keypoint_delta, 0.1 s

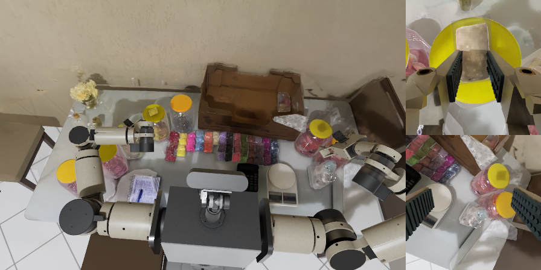R 506 819 471, 5 82 57, 83 -35 44, 76. L -348 1059 661, -48 79 39, 64 0 77, 25. Camera 1280, 2 86 52, 100 -2 0

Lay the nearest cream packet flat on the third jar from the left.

L500502499510500514490500490
